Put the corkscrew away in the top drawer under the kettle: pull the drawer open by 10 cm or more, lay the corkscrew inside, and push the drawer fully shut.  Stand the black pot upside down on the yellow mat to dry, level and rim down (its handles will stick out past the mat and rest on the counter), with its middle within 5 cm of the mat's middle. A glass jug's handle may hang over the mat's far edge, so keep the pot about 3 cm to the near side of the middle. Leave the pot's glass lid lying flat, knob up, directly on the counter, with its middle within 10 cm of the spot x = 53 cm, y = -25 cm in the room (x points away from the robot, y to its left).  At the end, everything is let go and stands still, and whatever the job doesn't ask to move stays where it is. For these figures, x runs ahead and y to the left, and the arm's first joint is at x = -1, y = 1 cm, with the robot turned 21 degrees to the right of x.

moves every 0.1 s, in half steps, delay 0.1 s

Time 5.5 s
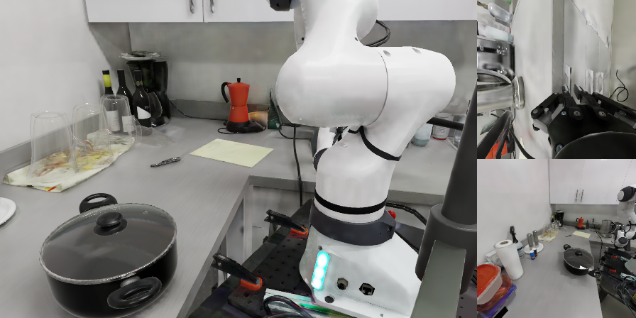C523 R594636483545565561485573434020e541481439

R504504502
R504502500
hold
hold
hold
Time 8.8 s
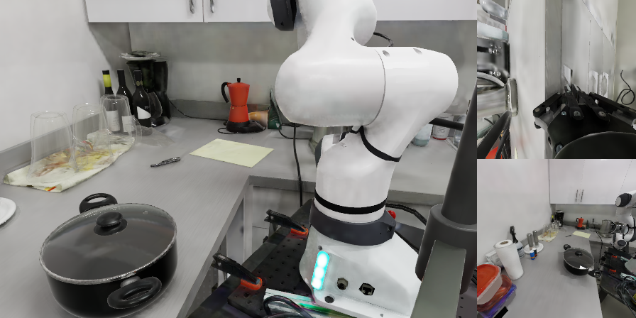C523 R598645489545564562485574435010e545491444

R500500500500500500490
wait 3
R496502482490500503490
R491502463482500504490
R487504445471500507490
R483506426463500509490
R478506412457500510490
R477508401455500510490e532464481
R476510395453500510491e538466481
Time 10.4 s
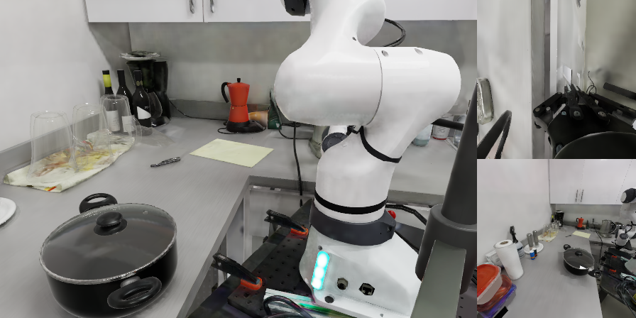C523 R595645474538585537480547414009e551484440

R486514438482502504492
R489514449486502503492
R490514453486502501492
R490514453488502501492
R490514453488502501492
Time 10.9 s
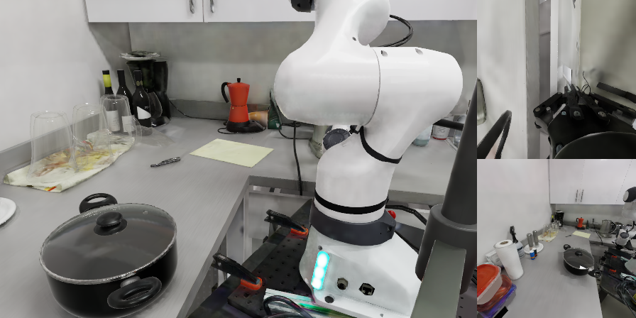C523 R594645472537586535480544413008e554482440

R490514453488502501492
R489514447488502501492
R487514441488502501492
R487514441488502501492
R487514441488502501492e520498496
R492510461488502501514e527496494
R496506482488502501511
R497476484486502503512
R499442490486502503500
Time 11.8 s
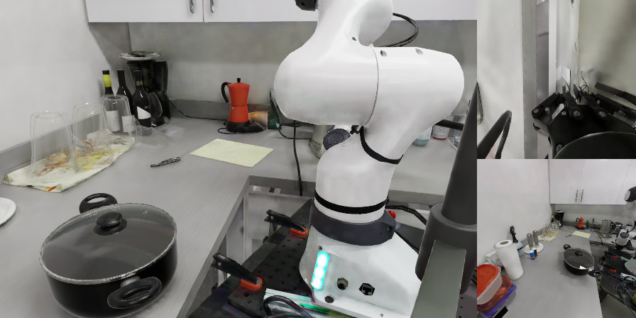C523 R594646469537587532479541411020e556481438

R498410496486502503500e505430448
R500388498486502503500e498414436
R473382506490500503500
R449386507491498505500
R402410517496498504507
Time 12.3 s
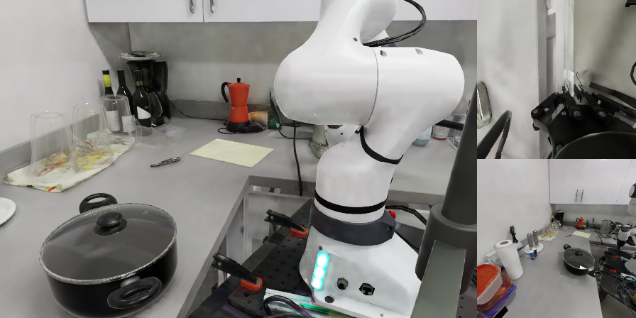C523 R595632471536590524477534409020e554474433

R365434530498496504507
R342454538499496506510
R338466537499494506500
R346476538499494510511
R356484537501494512507
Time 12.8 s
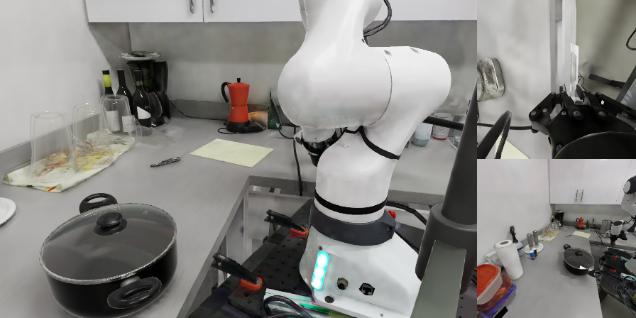C523 R568623480532591526478533408032e537468428

R364496540501494516513e443506491
R367506544500494520508
R365512550500492524515
R360516553502490526509
R398516541500492518506
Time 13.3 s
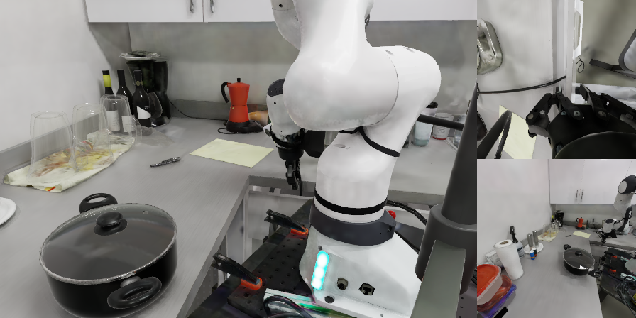C523 R543623488519594528478532408055e528470427

R437512526499496512500
R473508514499500508500e497512510
R485504507e501506506
R487502505
R490500503
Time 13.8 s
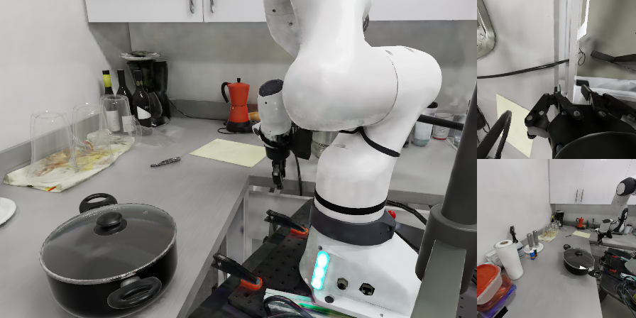C523 R536625491515595529477531408054e527472429

R490500503
R492500501
R494500499
hold
hold
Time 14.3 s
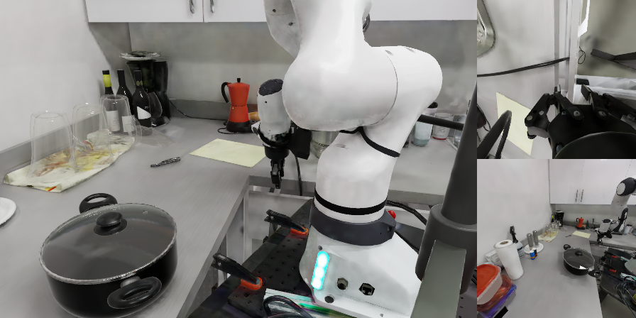C523 R535625492514595529477531408054e527472429

hold
hold
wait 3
R500514502
R500528502
R504540504
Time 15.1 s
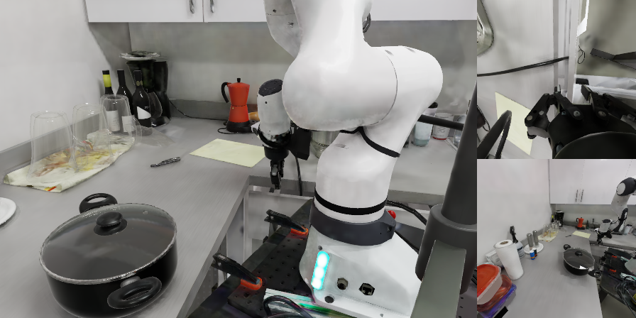C523 R534626491513595528477530407054e529473430

R507546507
R507548509
R505548509
R503546508
R501542508
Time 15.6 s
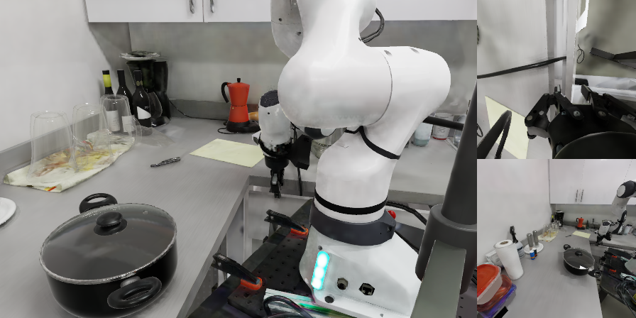C523 R535634491512595528477530407054e534477435

R503540508
R503540506
R503540506
R503540506
R503528506
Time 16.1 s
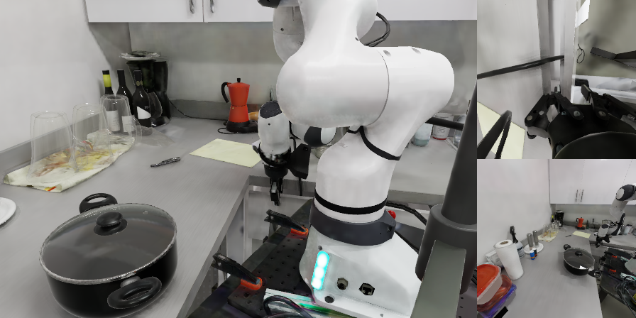C523 R535641491512595528477530407054e536482439

R503518506
R496508480500498498500
R488502453498498500500
R484500430496498500495
R484498414494500501495
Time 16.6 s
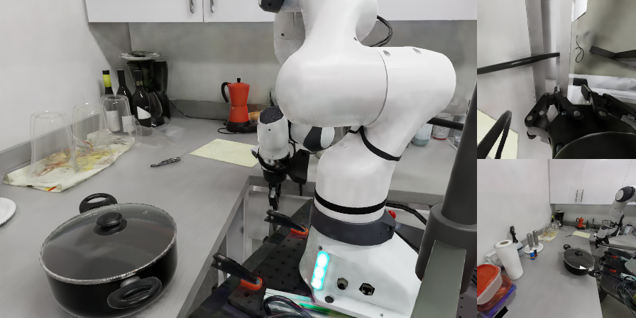C523 R533644490511595528477530407053e538484440

R476498389490500503494
R470500369488498503500
R465500358486498503495
R463502354486498505500e520468482
R463502356486498505500e522472484
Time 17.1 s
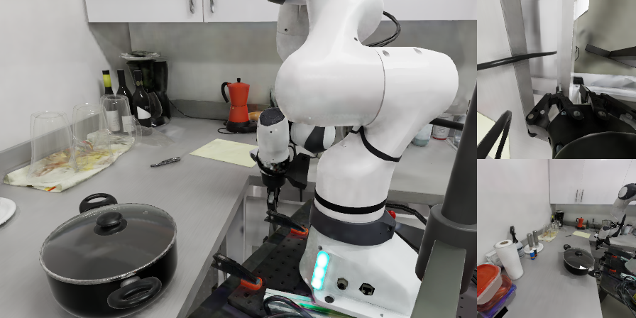C523 R529643477508597525476526406044e541481438

R465502358486498505500
R470498365488498503495
R474494371490498503495
R483494400492498499500
R489496425494498497500
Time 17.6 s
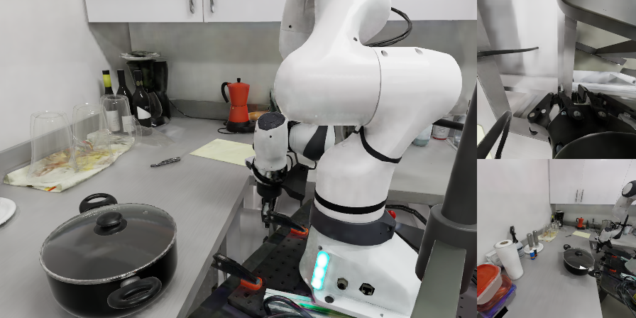C523 R524644460503598518476518405039e544478437

R495498449
R501498468
R504498476
R504498478
R504498478
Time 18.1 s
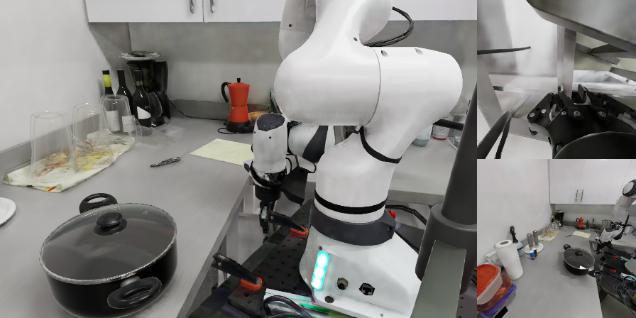C523 R523644456503599517476517404039e545478437

R504498478
R504498478
R504498478
R504498480
R503498484
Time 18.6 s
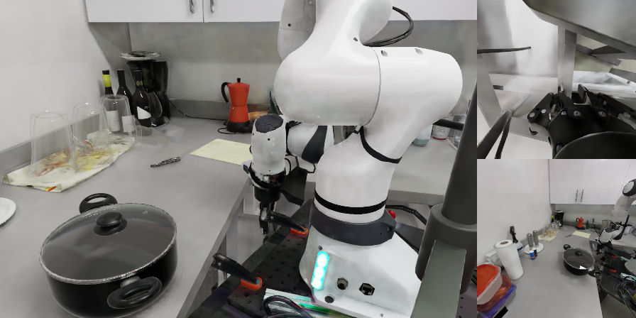C523 R522644455503598518477518404039e544477436

R505498486
R505498490
R507498493
R507498495
R506498497
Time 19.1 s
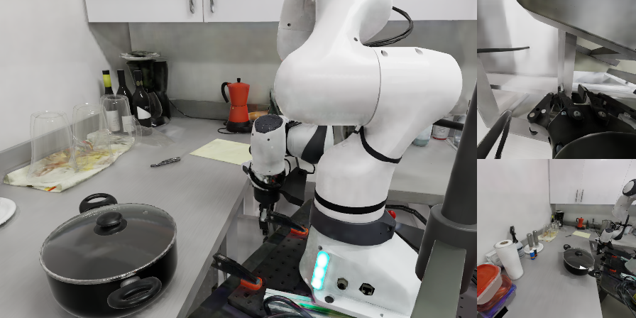C523 R522644454504598517477517404039e544477436

R508498499
R508498501
R508498501
R506498501
R506498503
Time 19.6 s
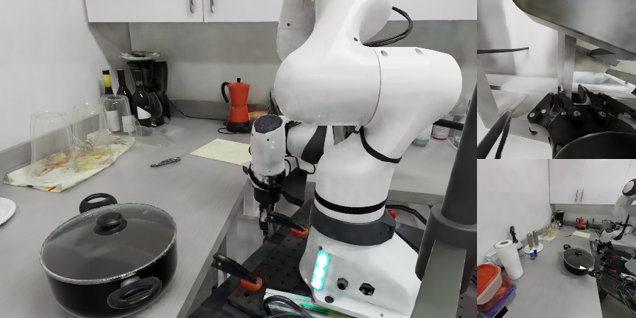C523 R522644453504598517477517404039e544477436

R504498502
R504498502
R502498502
R502498504
R500498504
R498498504
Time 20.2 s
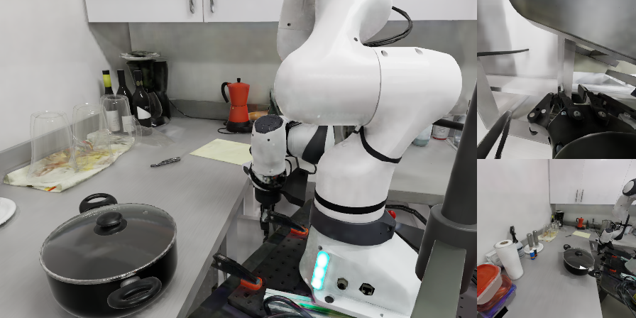C523 R523644453505598517476517404039e544476435

R498498504
R498498504
R499458512508498501500
R500420518514498497500
R501382528522500496507
R500358538529500495507
R499370576535510495507
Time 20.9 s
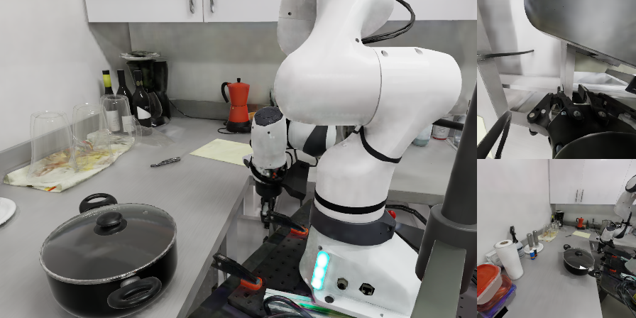C523 R523634455506597523476523406046e543469429

R498390610539520496500
R497416638539530496500
R494436652539534496500
R491444658536538497500
R487446663536538499500
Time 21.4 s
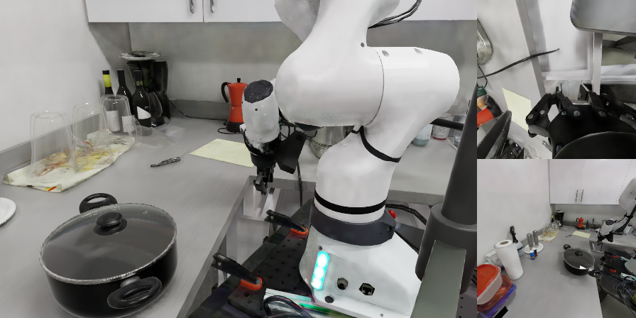C523 R523616476514590542460544420048e541458417

R487442663536540501500
R487438663536542503500
R487432660536546505500
R485428657533548507500
R482424653533552509500
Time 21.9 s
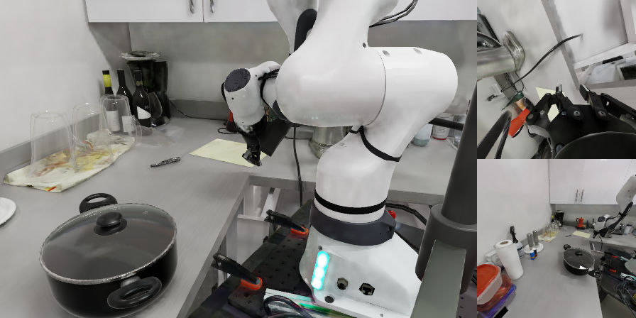C523 R521603503527580554439557445048e538458416

R478422649533554511500
R471424640533558515500
R466430631530560519500
R457442619526562522500
R450454608522564524500
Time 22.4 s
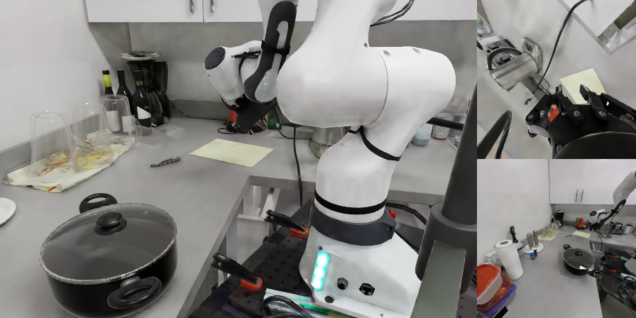C523 R518585525540572556419557484048e535459417

R437470593516564528500
R428482582511564531500
R411502568507562535500
R400516557502562538500
R382536541498560540500
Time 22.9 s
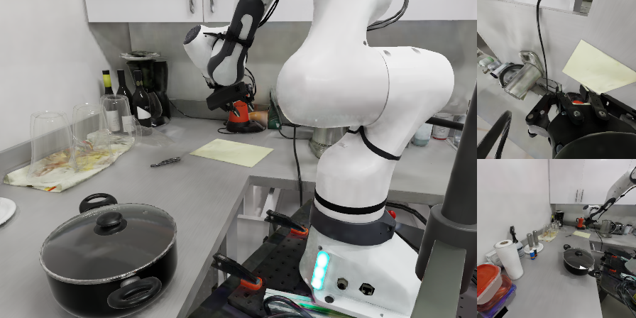C523 R504577536543578545410537522048e531464422

R368552532494558542500
R358566519488554541500
R354574511486550541500
R355578505482546541500
R357580499482542539500
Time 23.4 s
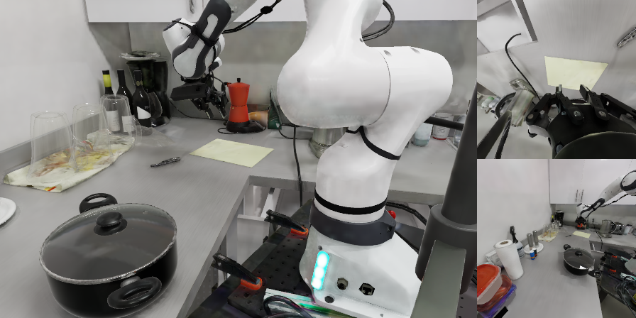C523 R478584534531591528414514548048e524475430

R360580493481540536500e451604550
R360580489481536534500e448604543
R359578481479534532500
R362574477479532530500
R364574473479530530500
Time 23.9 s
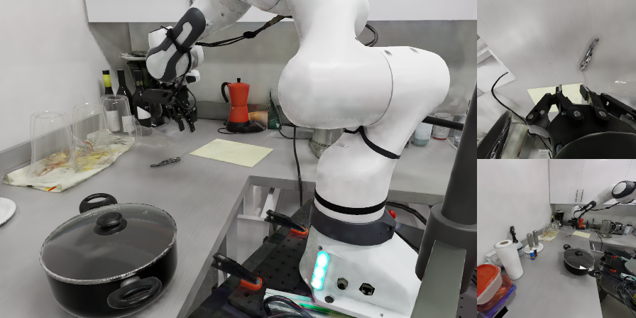C523 R451595528512598514423501564048e517487435

R366572472477528530500
R401586485482522522500
R434600498486518517500
R467584511491514509500
R484560519493510507500
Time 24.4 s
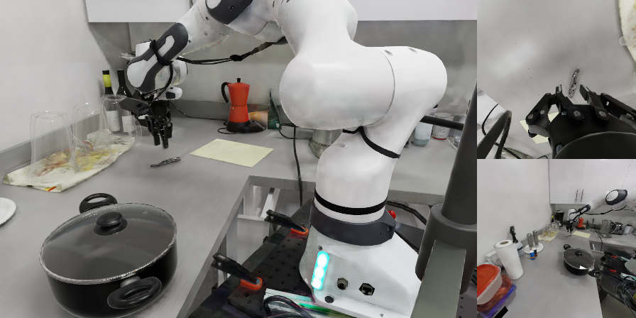C523 R433608521501600504430497571048e511498438

R492532521495508506500
R494516522496508504500
R494510518496506504500
R495512514496506504500
R499514512496504502500
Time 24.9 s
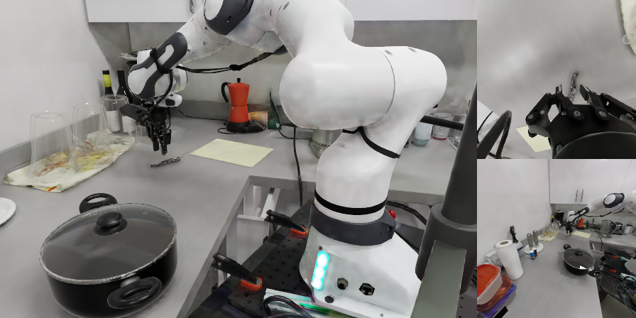C523 R432611522499600503431497572048e510503439

R501508512
R501498512
R501492510
R502490504
R502494500
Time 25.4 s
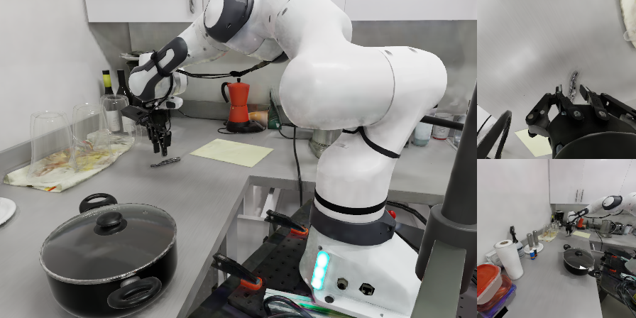C523 R432612524498600502433497574048e510506440

R502498496
R502500496
R502500496
R504500496
R504500496
R504500496
R504500496
R504500498
hold
R502496500
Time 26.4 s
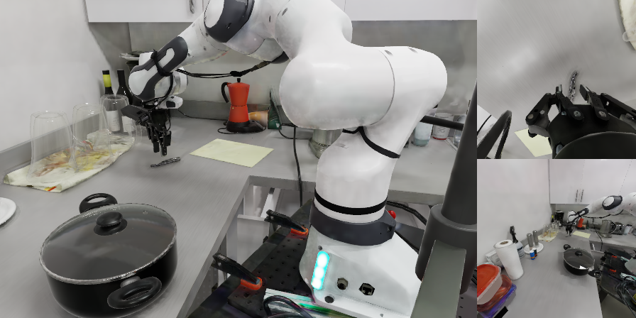C523 R432613524499600502432498573048e510506440

R502496500
R502496500
R502496500
R504506520508504505500
R508518541513506509500
R512532549513506509500
R512544547511508509500
R503552534507506507500
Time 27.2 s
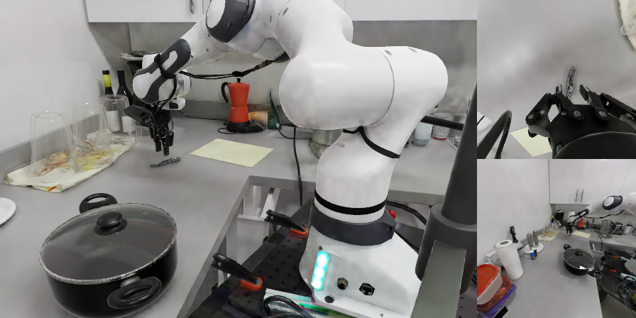C523 R434614529496600507433492574048e511507441

R494558524505506507500
R488558519504504504500
R486556521504504504500
R486542523504504502500
R486530525506504503500
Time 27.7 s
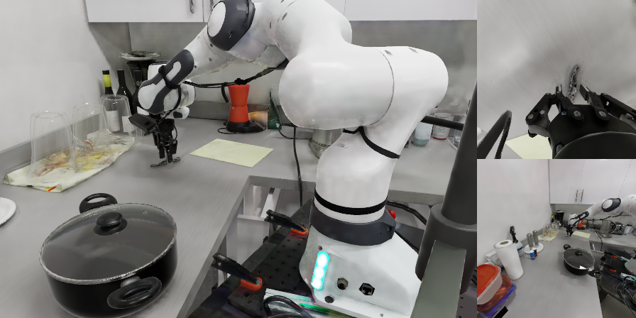C523 R435622529495600507433491574048e511511442

R484520523506504503500
R484514521506504503500
R484512521506504503500
R486512521504504502500
R486510521504504502460
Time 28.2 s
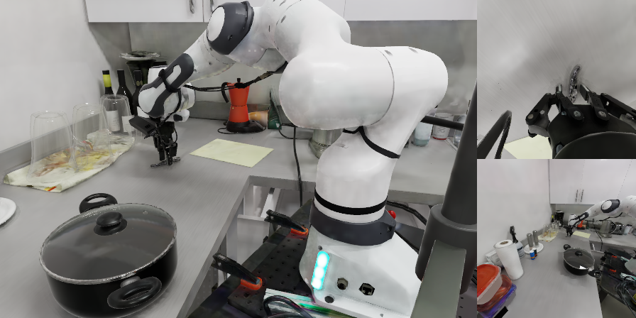C523 R434624529494600508433490574048e511513442

R490504519504504502460
R494500518504504502460
R499502510502504502466
R501502506500502502476
R502502500500500500483
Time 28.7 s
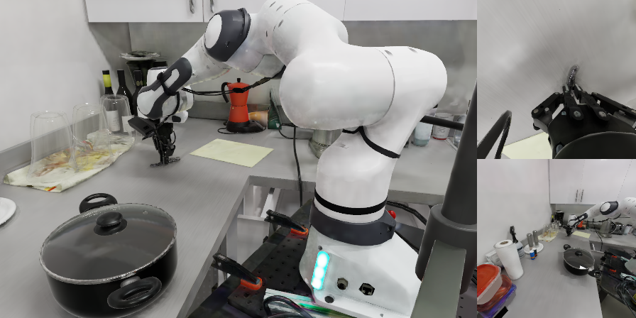C523 R432624532493599510435488575018e510516442

R502502498500500500483
R502502496500500500483
R502502496
R503502494
R503502494
R503502494
R503502494
R503502494
R503502494
R503502494
R503502494
R503502494
R503502494
R503502494
R503464494
R503424494
R511386487498502500490
R518352480496504500490
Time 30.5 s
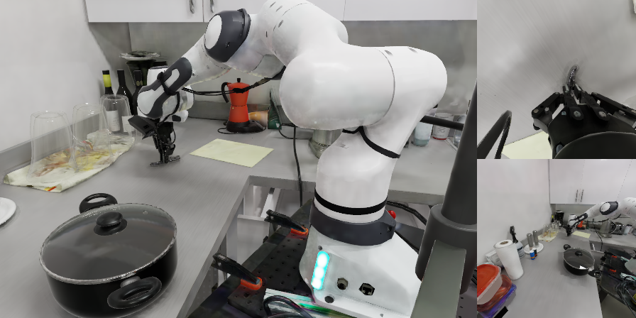C523 R432621534493599512435486575017e511513441

R551352448492512497490
R584366421488520497490
R617404390486526495490
R637436370486532495490e578310441
R646456359486534497490
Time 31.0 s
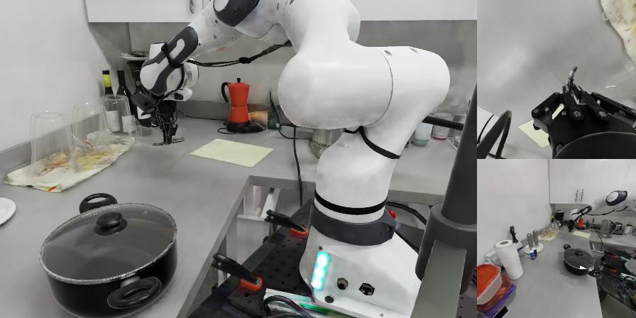C523 R441603529494599511446488583017e517494438

R652466353488536497490
R656466354488536497490
R658466356490538495490
R656464358490538495490
R654464360492538495490
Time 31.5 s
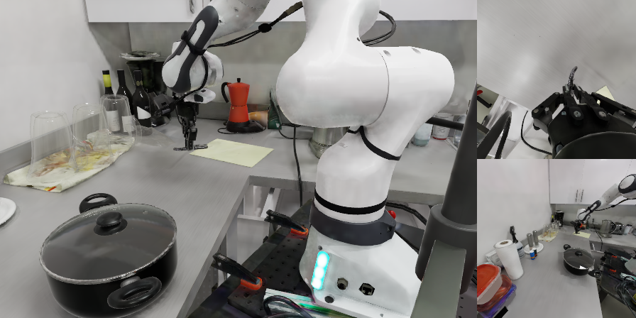C523 R464603510497600505466494594017e528474430

R653468364492538495490e544388392
R655472370494538495490e540398391
R658478382494538495490
R657484390496536496490
R659492404497534494490
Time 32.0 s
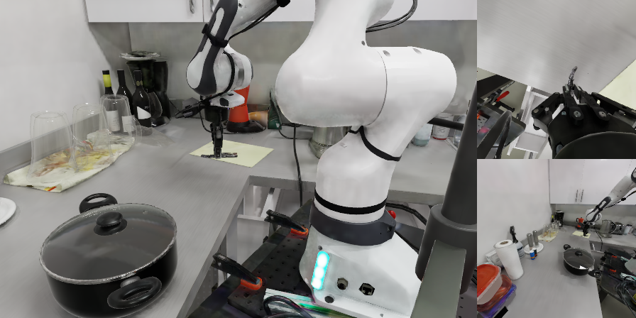C523 R490604493500600501489499599017e534461419

R661500414497534494490
R659508428499532494490
R656514438499532494490
R654520446499530494490
R649526454499528492490
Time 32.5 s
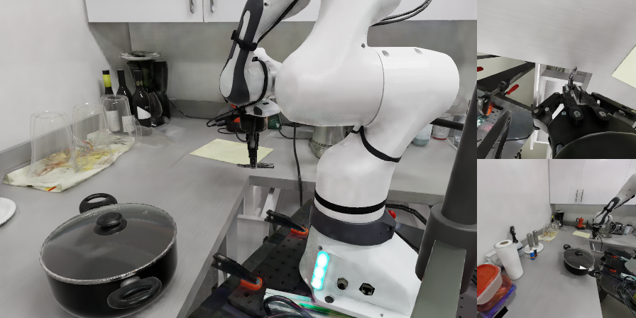C523 R519609485504600499510501600017e541457416

R632544458501524492490
R614564462501520494490
R580590465498514496490e501542556
R553610471498510498490e489562573
R526622476
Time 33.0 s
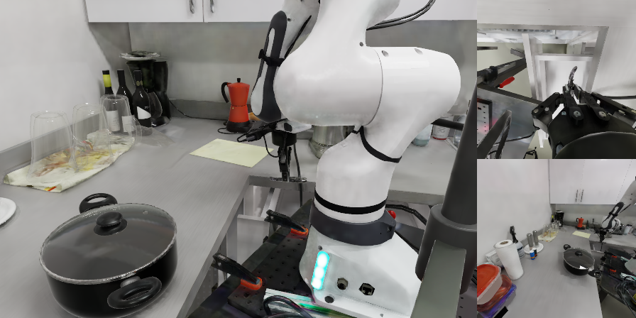C523 R541622482508600499523499597017e544463422

R510628483
R503630490
R502630496
R502622500
R504612500
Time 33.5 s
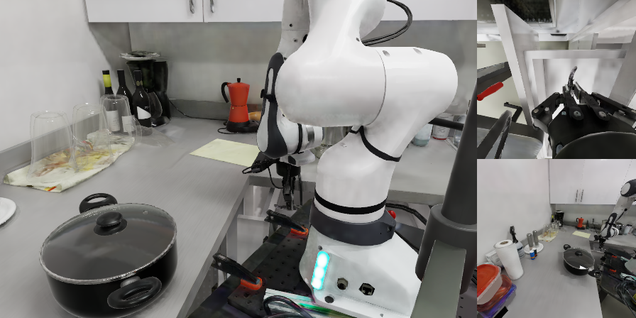C523 R543646479509600498524499597017e540479437

R502590502
R500570502
R498556502
R498548502
R498544502
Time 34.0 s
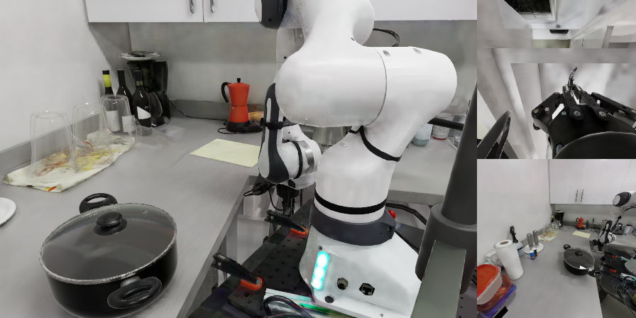C523 R544661479509600498523500597017e538494445

R498544500
R496530500
R496516498
R496502500500502502514
R496494500500502502514
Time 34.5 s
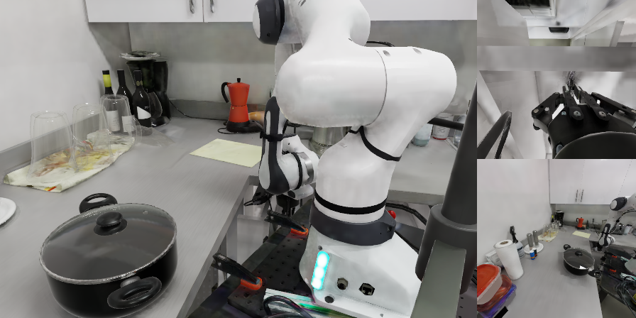C523 R544668479509600498523499597017e537500447

R496490498500502502514
R496490496498502502506
R497490494
R497490494e498488496
R497490494e498488496
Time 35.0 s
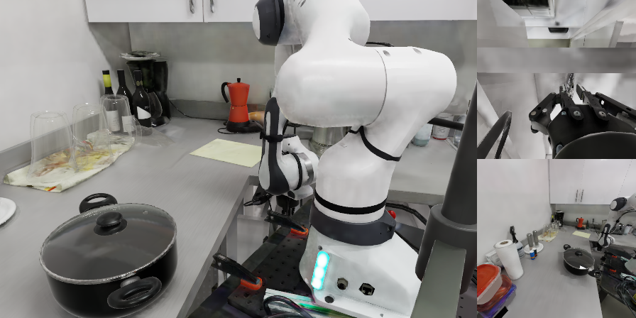C523 R544668480509600499524499597031e537501447

R495490493
R495490491
R499492490
R501492490
R503496494
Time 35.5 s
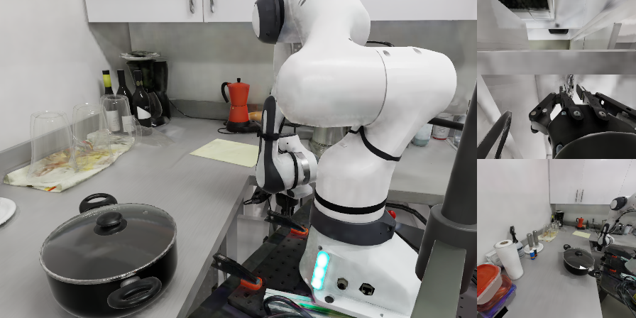C523 R543667479508600498524500597031e537500447

hold
hold
hold
hold
R496454502
R494406503
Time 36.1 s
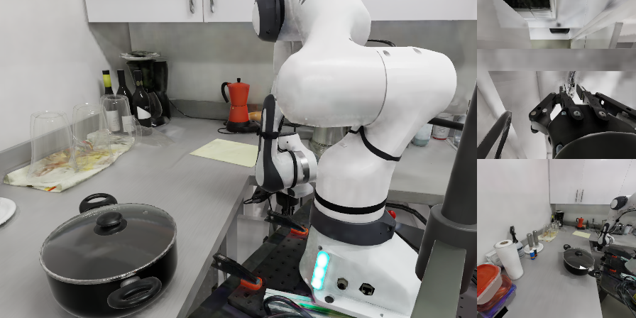C523 R544666479508600498524500597031e537496445

R492362503
R490332499
R489322493
R487322485
R468354453498500504493
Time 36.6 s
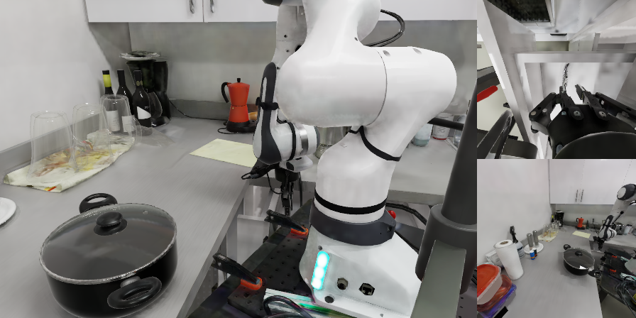C523 R542641481508600498524500597031e538478435

R449386423493500507493e501394402
R429430395491500509487e495424421
R421460382489500511492
R415478378489500511486
R417486380489502511492
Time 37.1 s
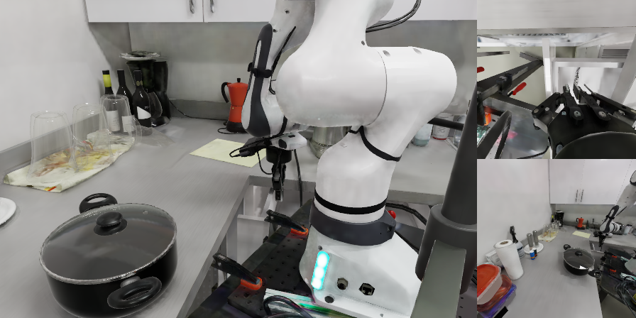C523 R529627464503600491523508597014e539462422

R431506403493502511490
R445526425495504510500
R469556461499504506500
R485582487502506504500
R499598516506506503500
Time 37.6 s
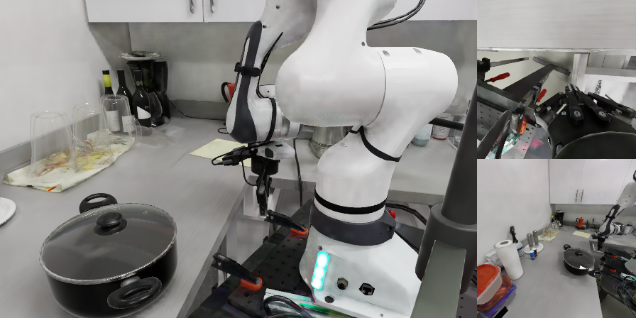C523 R519630447498599485521515597004e537462421

R507604535508506501500
R524584568514504497496
R535560596520502496514
R544540611525500494500
R550526633529500493500
